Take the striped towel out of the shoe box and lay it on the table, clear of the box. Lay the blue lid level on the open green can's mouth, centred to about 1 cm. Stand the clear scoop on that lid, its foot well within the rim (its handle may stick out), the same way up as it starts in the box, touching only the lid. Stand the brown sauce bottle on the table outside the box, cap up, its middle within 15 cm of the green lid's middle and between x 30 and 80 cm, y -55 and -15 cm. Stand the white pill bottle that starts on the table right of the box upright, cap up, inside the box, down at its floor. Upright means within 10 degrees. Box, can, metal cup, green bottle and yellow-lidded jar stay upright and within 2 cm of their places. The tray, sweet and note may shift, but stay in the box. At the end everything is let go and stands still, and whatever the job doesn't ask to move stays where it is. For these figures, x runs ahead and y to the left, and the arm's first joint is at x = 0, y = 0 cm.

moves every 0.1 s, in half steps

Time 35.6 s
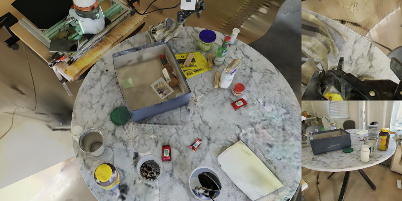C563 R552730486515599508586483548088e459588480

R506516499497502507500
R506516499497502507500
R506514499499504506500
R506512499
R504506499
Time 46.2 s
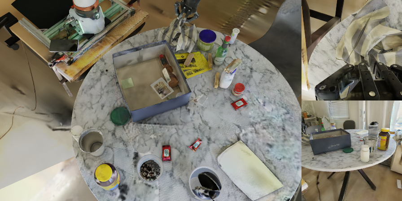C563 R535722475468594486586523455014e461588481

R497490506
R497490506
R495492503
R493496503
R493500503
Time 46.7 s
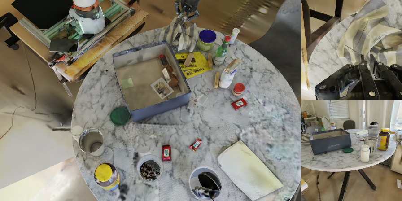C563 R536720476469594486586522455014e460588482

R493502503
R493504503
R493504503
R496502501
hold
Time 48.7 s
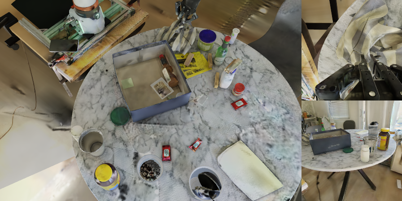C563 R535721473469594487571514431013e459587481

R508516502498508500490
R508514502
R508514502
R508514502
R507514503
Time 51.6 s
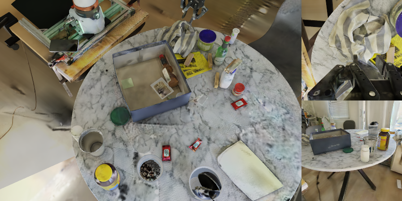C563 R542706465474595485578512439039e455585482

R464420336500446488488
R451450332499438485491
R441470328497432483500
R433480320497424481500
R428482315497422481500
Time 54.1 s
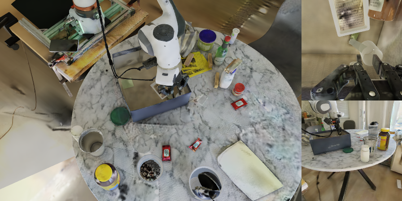C563 R528728376520597489589486544028e454595454

R493478484496494497500
R492482490
R494488497
R497494504
R498498508
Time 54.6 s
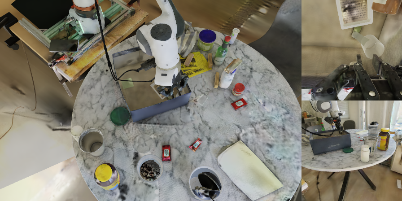C563 R527725374522597487587486546028e453594453

R498502510
R495504507
R493504507
R493502505
R495500503
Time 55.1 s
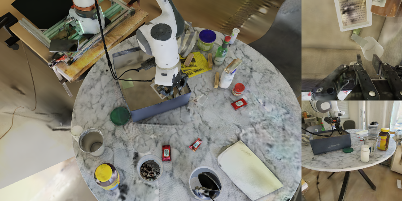C563 R527726375522597488587486546028e453594454

hold
hold
hold
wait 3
R501514496
R501526494
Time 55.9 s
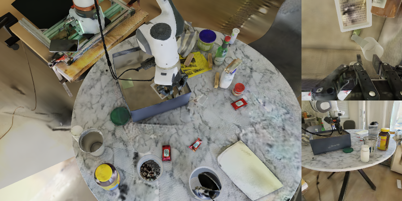C563 R526725375522597488588486546028e452594454

R501526494
R506532491
R510536490
R513536486
R515530485
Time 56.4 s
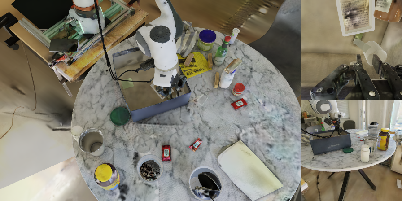C563 R525729376521597489588486546028e453595453

R518530483
R519528483
R522530482
R524530480
R524526480
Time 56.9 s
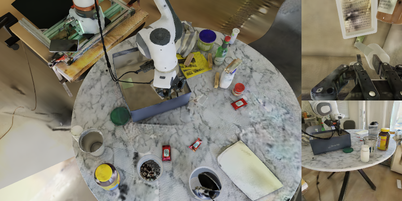C563 R525732376521597489588487546028e454596452

R522520480
R522516482
R522514482
R522514482
R520516481
R519516485
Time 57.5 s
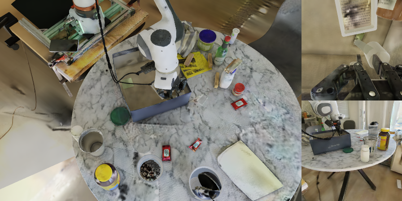C563 R526732375521597489588486546028e455597451

R512516490
R507510493
R503502496
R500494500
R498490502
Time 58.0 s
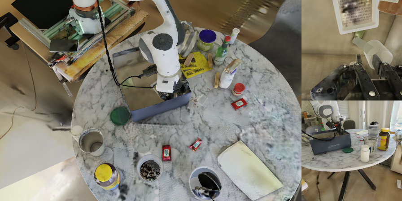C563 R529735373522597488588486546028e457600449

R495490503
R495492505
R495492505
R495492505
R495494505
R495496507
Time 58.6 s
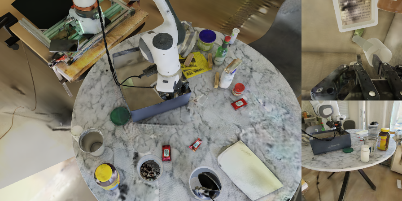C563 R529734373522597487587486546028e456599449

R492498509
R492500509
R493500507
R495500505
hold
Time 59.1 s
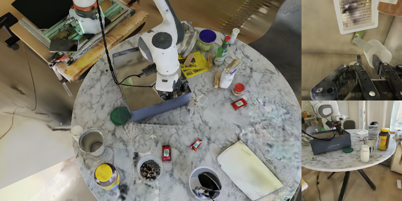C563 R528734373522597488588486546028e456599449

hold
hold
hold
hold
R502500498498500502472
R502500498498500502472
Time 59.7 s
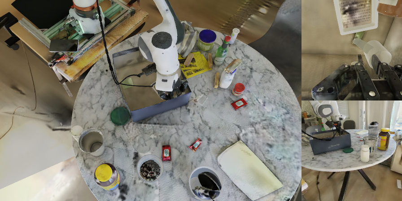C563 R528734374522597488588486546020e456599449

R502500498498500502475
R502500498498500502486
R491472506498500502495
R479442514
R465414524
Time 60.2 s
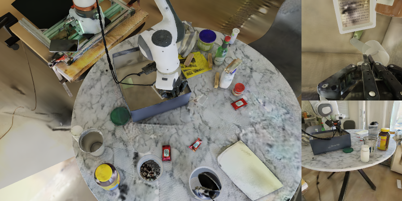C563 R528731374522597488587486547005e454597452

R455394532
R455372544
R460358551499502506496
R472352572497502507496
R485352589497504507496
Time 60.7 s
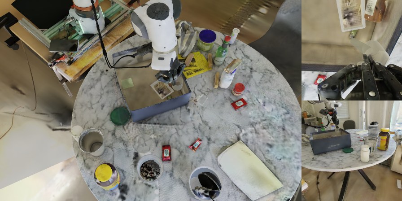C563 R523707381521597488587488548005e444585465

R512384620495504507496
R530414642495504507496
R549456658495504507496
R562486665497506507496
R571504662497506507496
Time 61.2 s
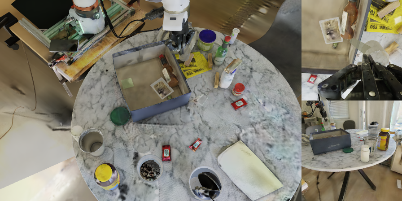C563 R532693409517598486587492548005e435579481

R573510659495506505496
R577510653495506505496
R577508651495506505496
R579504652495506505496
R585504651495504505496
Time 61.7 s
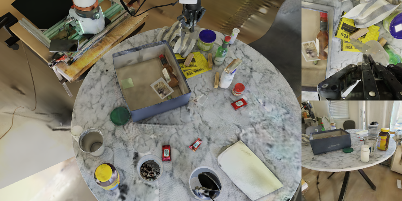C563 R544695438513598484587496548005e436578486

R593520630495504503496
R603542609497506504496
R606576563500506502496
R607604527502506502496
R591602501
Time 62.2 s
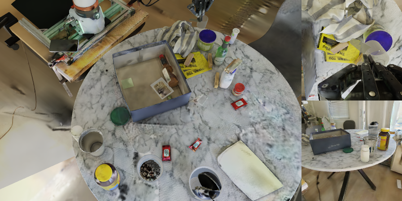C563 R557702459510598481588500548005e447581484

R579590493
R565570492
R554552494501504494496
R545540496499504494496
R541536498499502494496
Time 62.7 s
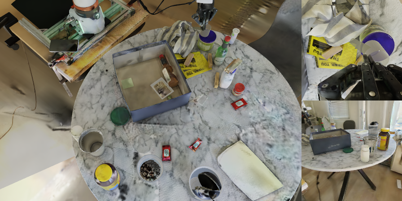C563 R562713458509598482588501547005e457587479

R537528499499502494496
R535522501499502494496
R533516500499504494496
R533512500499504494496
R531510500
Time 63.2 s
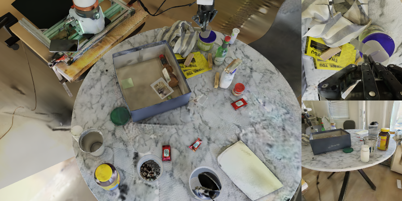C563 R563715458509598482588501547005e459588478

R531510498
R525510499
R518510499
R510506500
R504502501
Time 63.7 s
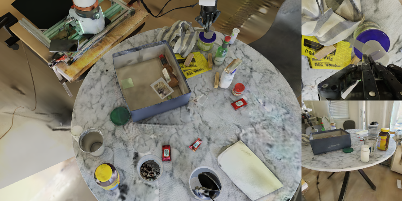C563 R567716458511598481589499546005e461589477

hold
R496502501
R496502501
R496502501
R496502501
R496502501
R496502501
R496502501
R496502501
R496502501500498502514
R496502501500498502513
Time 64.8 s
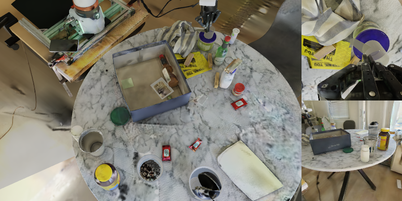C563 R567716458511598481589499546011e461589477

R496500501500500502512
R496496497
R499464496
R499436496
R479404480
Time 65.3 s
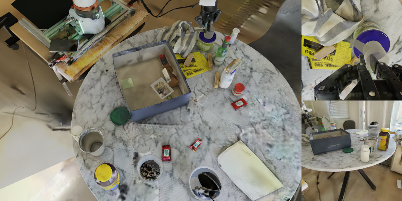C563 R567715458511598481589499546018e460589478

R460380466
R422380438504496503540
R390390418504492503540
R359426398505486505540
R340456390505482505540
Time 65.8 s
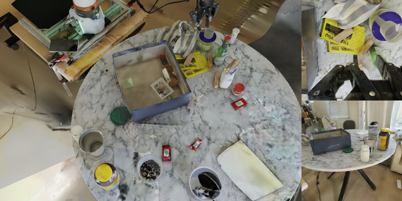C563 R555698443510598482588500548046e446582481

R332480386507480505531
R336490387507480505521
R344494389508478502512
R350494390506478501500
R354494391506478499500
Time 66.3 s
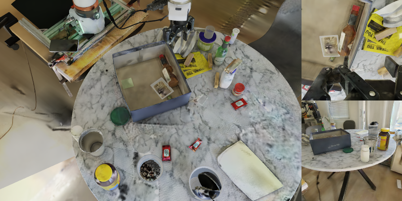C563 R526698419506599487582503558072e434578484

R356492389506478499500
R358492389506478499500
R361492388506478499500
R361492388506478499500
R362494390506478501500
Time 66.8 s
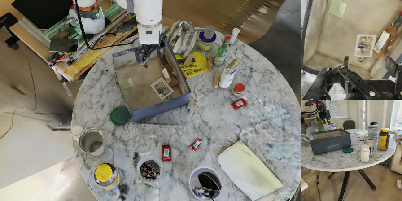C563 R499699396505599490574503567072e428577482

R362494390508478502500
R367494387508478502500
R372494380508478502500
R374496372508478502500
R377500368510478502500
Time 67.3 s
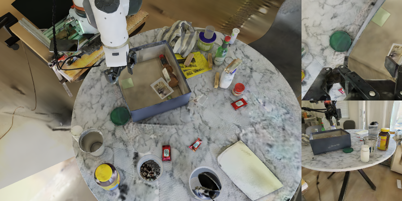C563 R471698375503600493566503575072e426578476

R375502366509478504500
R378504363509478504500
R378506361510478502500
R387516366508480502500
R392526371508482500500
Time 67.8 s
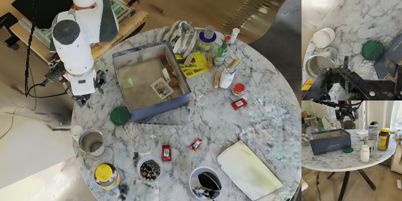C563 R445699353499600497557503582072e428583462

R406544382506486499500
R417556390505488497500
R427566401505492497500
R433572406503494496500
R457552429503494496500
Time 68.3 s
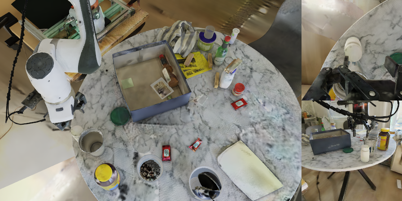C563 R427710338497600500554502584072e431591447

R482530448501496494500
R501510465499496494500
R513496476500496492500
R514490482500496492500
R513490486500498492500
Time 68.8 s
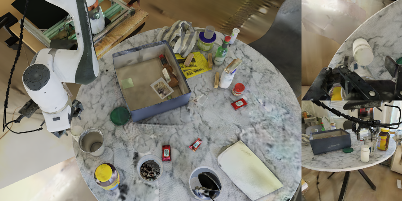C563 R426713333497600500553502585072e431595441

R508494489500498492500
R503500494
hold
R498504500
hold
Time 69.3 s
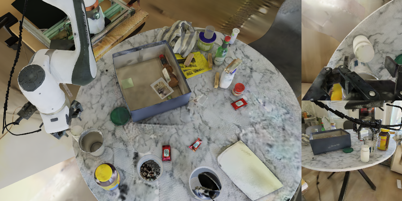C563 R426712332501600500552500585072e430596441

hold
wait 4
R502526502
R504552503
R504566503
R502570498
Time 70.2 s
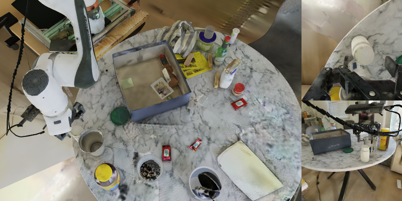C563 R427718333501600501552498585072e431597439

R498558498
R497544495
R497524495
R497510495
R499502496
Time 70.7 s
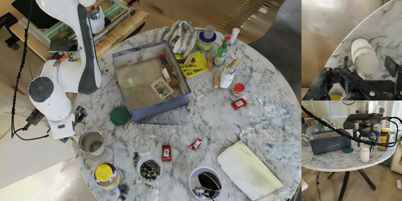C563 R427725333500600502552498585072e432600436

R499500496
hold
hold
R501502506
R501500506
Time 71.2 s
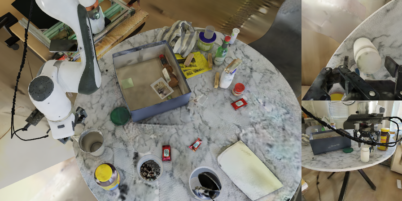C563 R427725332500600500552500585072e431600436

R501498506
R501496504
R501496504
R502494502
R502494502
R500496502
hold
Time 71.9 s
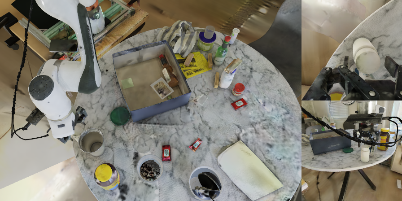C563 R427725332501600499552500585072e431600436

hold
hold
hold
hold
R500500500502500502460
R500500500502500502460
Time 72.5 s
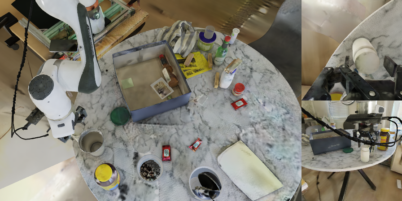C563 R427725332501600500552500585064e431600436

R500500500502500502460
R500500500502500502460
R497452504502500502460
R497402507502500502460
R494356511502500502460
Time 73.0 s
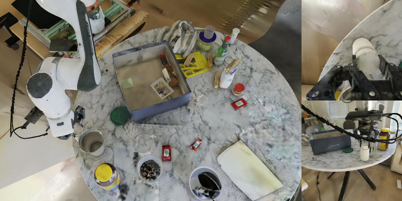C563 R427720333501600500551500586046e431598439

R491326515500502502460
R494316519
R497320526
R534352547501504504490
R567382564503504505490
